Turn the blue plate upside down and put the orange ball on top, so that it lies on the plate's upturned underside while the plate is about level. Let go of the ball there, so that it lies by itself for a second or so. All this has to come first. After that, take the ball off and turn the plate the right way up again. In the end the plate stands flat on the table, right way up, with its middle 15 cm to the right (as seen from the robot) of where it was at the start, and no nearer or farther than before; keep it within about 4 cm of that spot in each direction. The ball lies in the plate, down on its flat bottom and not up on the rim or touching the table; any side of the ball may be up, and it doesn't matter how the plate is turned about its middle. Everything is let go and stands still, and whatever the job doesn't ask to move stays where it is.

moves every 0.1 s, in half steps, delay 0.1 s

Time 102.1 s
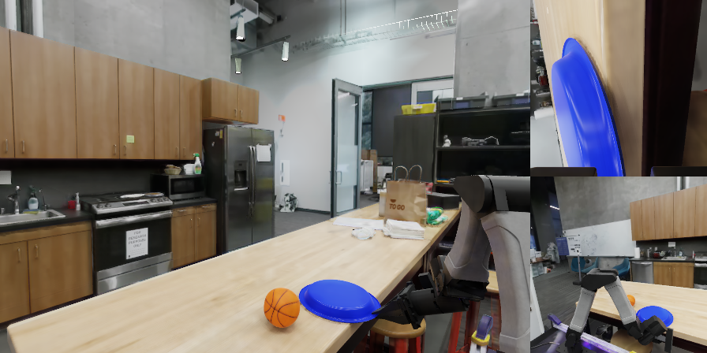C504 R573601424432546557534589469005

R502494496
R502480496
R502480496
R502482496
R502482496
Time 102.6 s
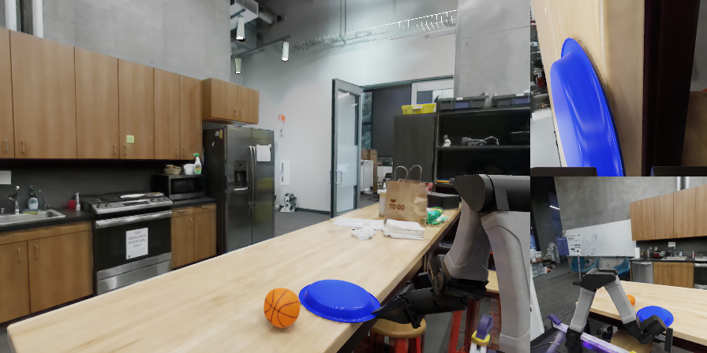C504 R573601424433548557535588468005

R500482497
R500482497
R502482496
R500484497
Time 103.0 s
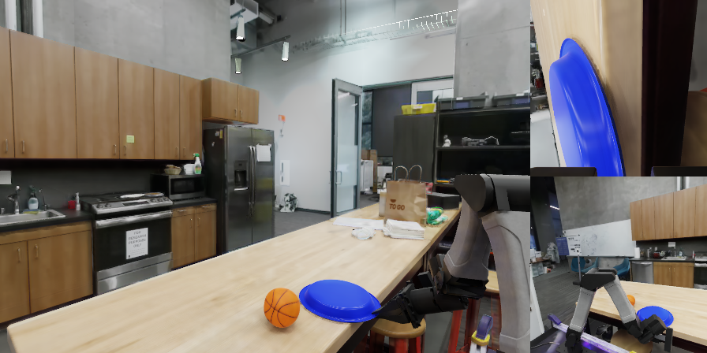C504 R573601424434549557536587466005

R502486499
R500490500
R500492500
R498494501
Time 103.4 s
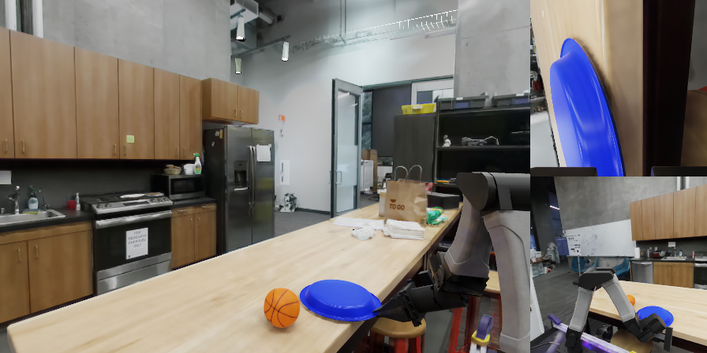C504 R573600424434550557536587465005

R498492501
R498494501
R498494501
R498494501
R498496501
R498496501
R498496501
hold
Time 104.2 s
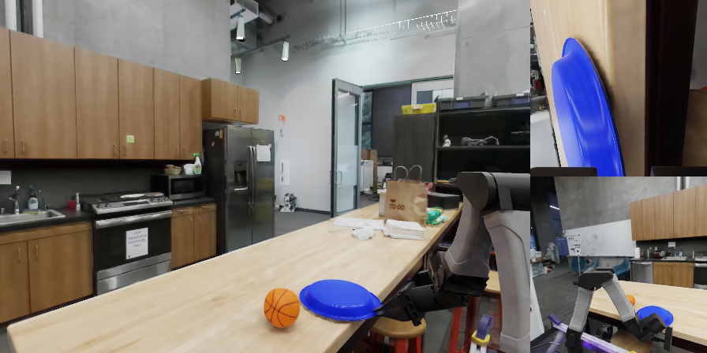C504 R573599424434549557536587466005

hold
hold
R498482504
R495466507
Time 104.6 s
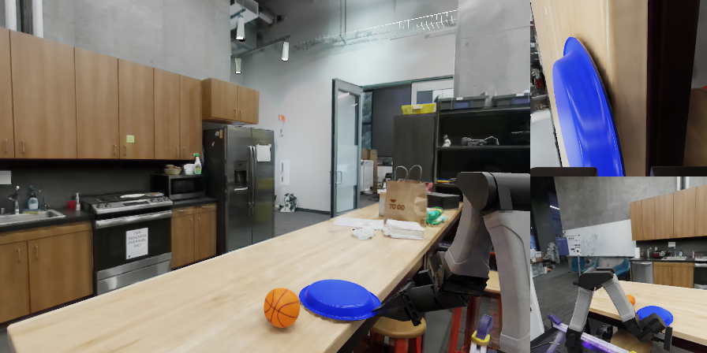C504 R573599424433549557535587466005

R491438514
R485418516
R473404518493502501496
R465400518489502502496
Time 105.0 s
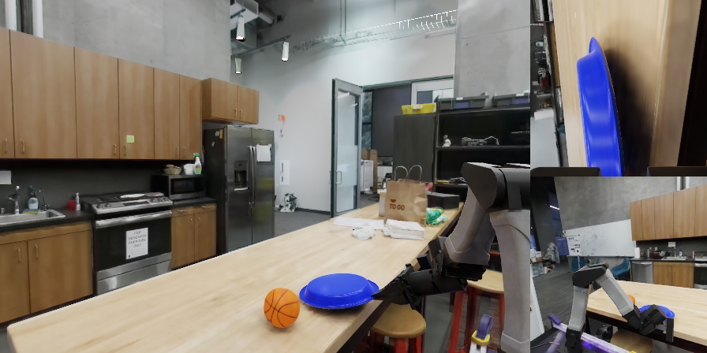C504 R571585428433545559537589474002

R461408519483504502497
R461416519480506502498
R474456507477508501498
R487490498477508501498
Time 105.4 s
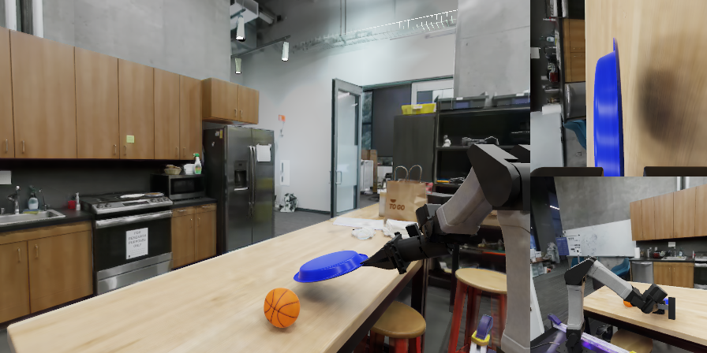C504 R565567433432543559537590477002

R499518490477508501498
R501526492479508500498
R502522496483508499498
R502520499486506499498
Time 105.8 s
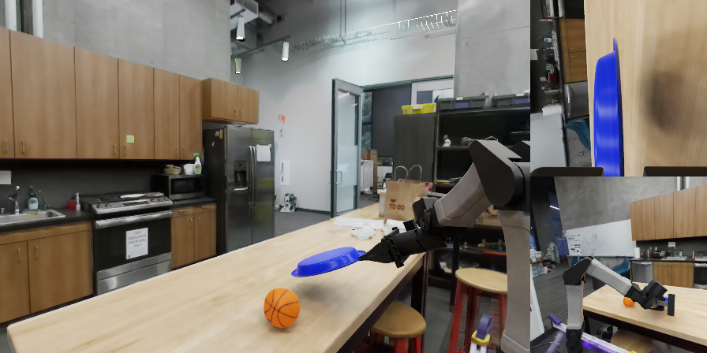C504 R565567432433546558536589471002

R502516499490504498498
R500512500494502500498
R498508501
R498506501
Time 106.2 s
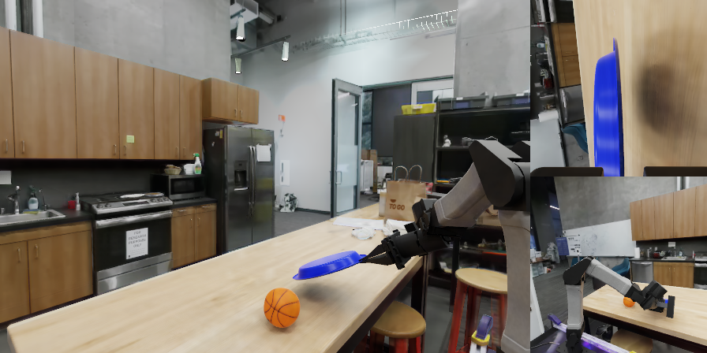C504 R565568432434549557536587467002

R498504501
R498504501
R498504501
R498504501
R501504502
R501504502
hold
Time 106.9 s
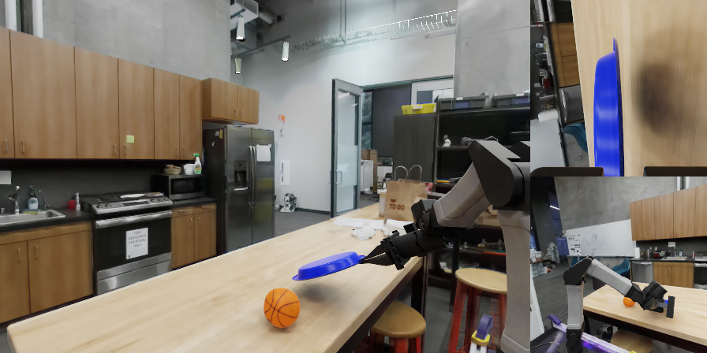C504 R565569432434549557536587466002

hold
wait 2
R494464527513498491498
R485428553524496482498
R478402569534494472498
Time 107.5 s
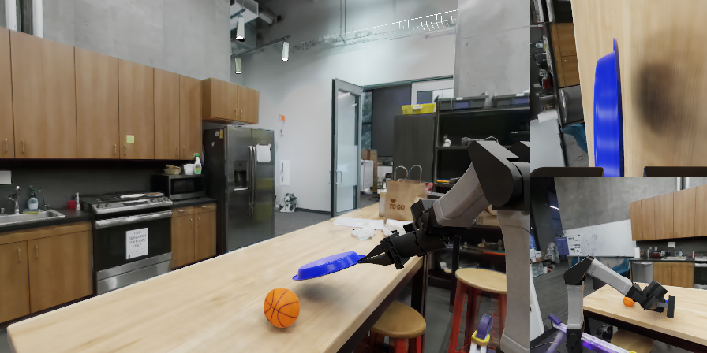C504 R564566435435548558538587470002

R478398569539494469498
R490448538535488461498
R502498511531482457498
R509532495535472443498
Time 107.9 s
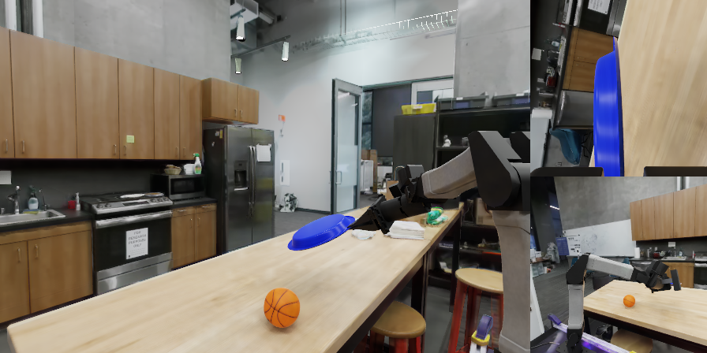C504 R561548445438542566553585496002

R508536491545462434498
R505522493563452421498
R505512496575444413498
R509504498584438405498
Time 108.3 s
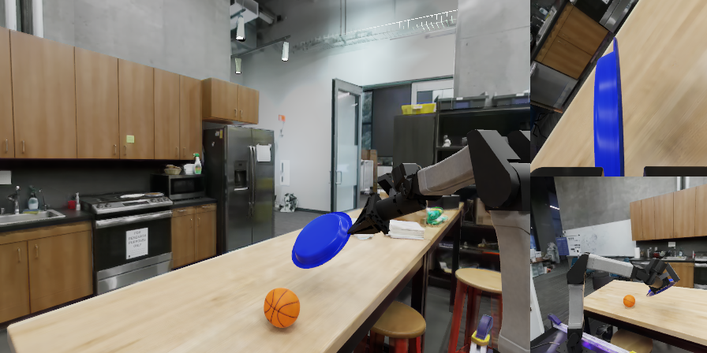C504 R560554444438546564574561528002

R510494496593434400498
R513484497599432397498
R513474494603430396498
R515478490602432398498
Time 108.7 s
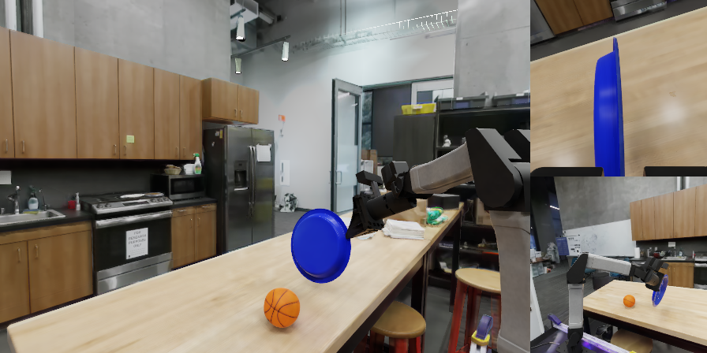C504 R560555445438547563573504569002

R516486494599434400498
R516490500593438405498
R515486502589442411498
R511478504582448423498
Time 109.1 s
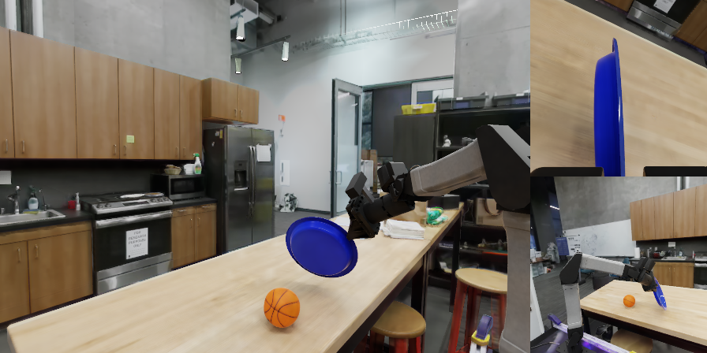C504 R561557444439550561536449578002

R508470501574454433498
R502480511565466443498
R499494520560478450498
R494520532554486455498
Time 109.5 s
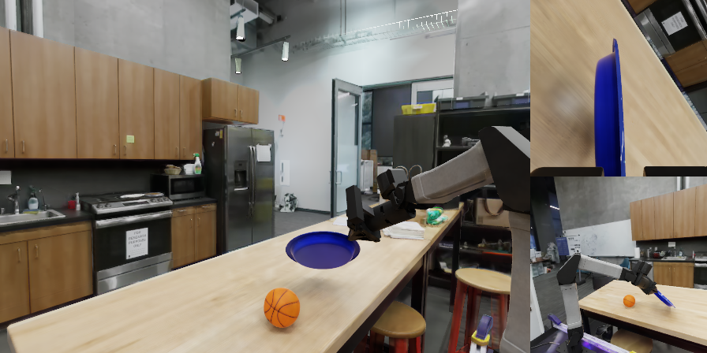C504 R561558445440549563504423564002

R493538543551490455498
R493552556547492459498
R493564559542494460498
R498552549536498466498
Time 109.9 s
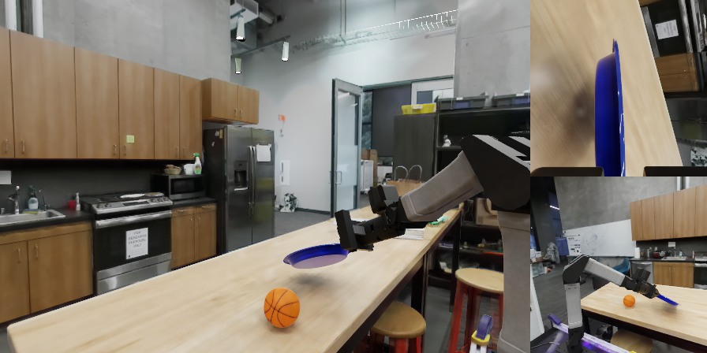C504 R558567452444548568485414548002

R507550523530500476498
R514550501522500486498
R521564484513500491498
R521580482508502493498
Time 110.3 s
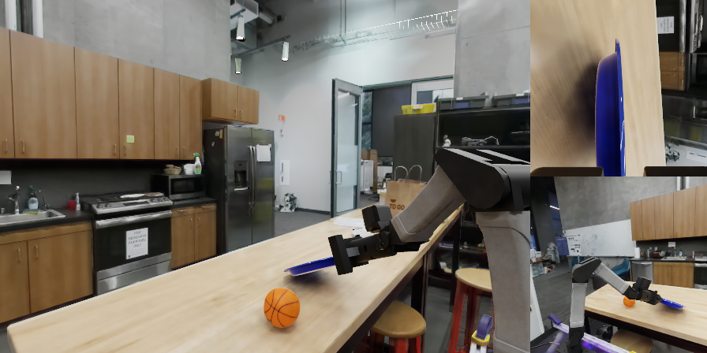C504 R558575454447544572477410538002

R518582481503502495498
R518578481
R518558484
R518550487
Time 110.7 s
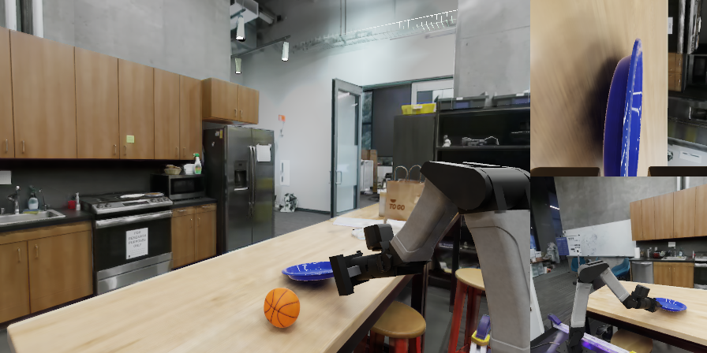C504 R558584453447542573477409536004

R518548487
R518552484496502495496
R518550481493502495496
R518548481492502494496
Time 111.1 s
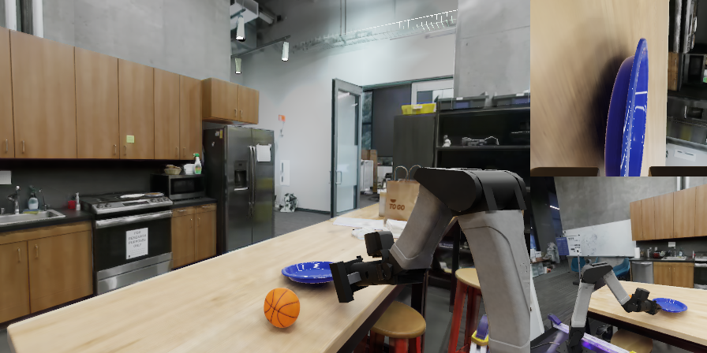C504 R558587453447540574477409533004

R517548483492502494496
R518554481492502494496
R517554480490502495496
R517554477489502494496
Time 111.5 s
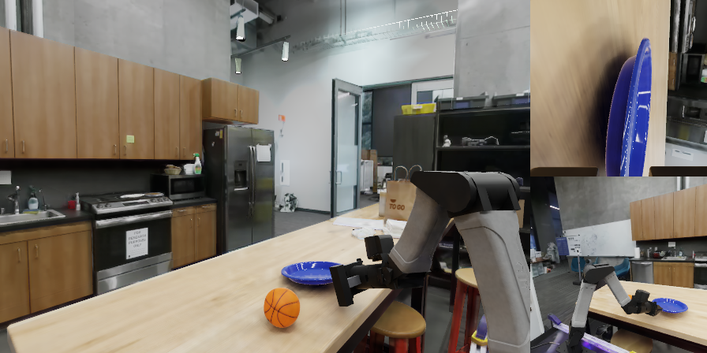C504 R558589453447540575477408532004

R516552478489502494495
R517548480489502494495
R516546478489502494495
R516542478489502494495
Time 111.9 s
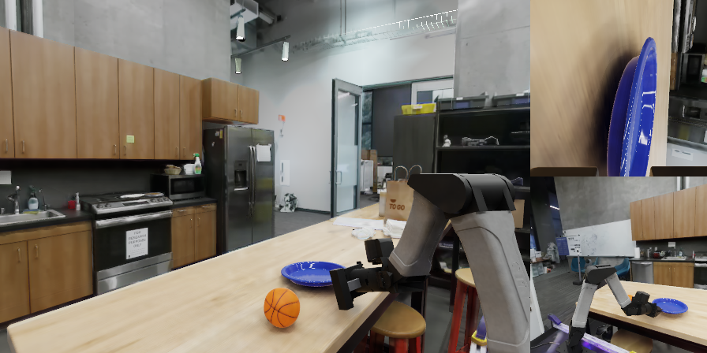C504 R558590454447540575477408532005

R517542477489502494495
R516542478489502494495
R516542478488502495495
R514538480489502496495
R509526486492502497495
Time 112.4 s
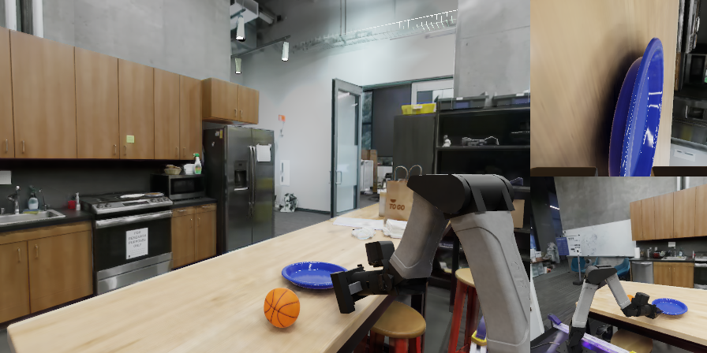C504 R559593452447542574476409534005

R506518492493502498494
R502510496
R503508497
R503508497
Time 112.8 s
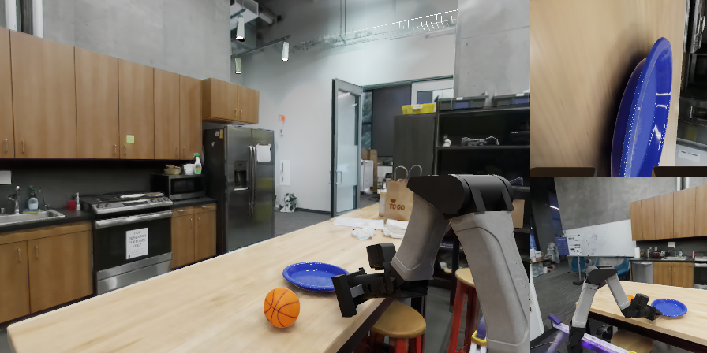C504 R560594451448543574475410535006

R503508497
R503506497
R502504499
hold
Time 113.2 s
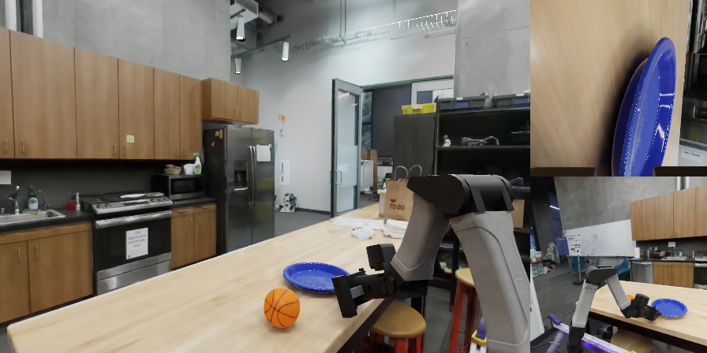C504 R560595451448544573475410536006

hold
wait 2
R500498500500500500521
R500498500501500502520
R498496501501500502518
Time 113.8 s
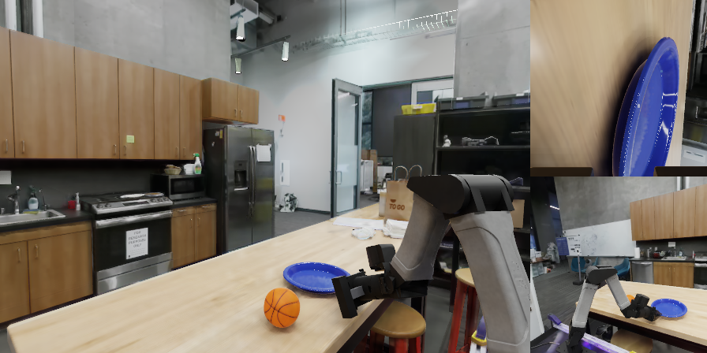C504 R561597450449547572474412539027

R497486505507498502500
R497486505507498502500
R497488505507498502500
R508478491507498502500
R520468474507500502500
R524448463498506504500
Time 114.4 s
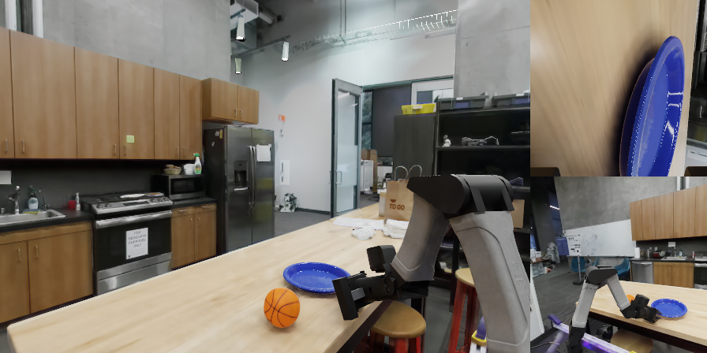C504 R562597449449546573475411538026

R520426459492510507500
R500402473484518512500
R487392482476526515500
R478400484468532518500
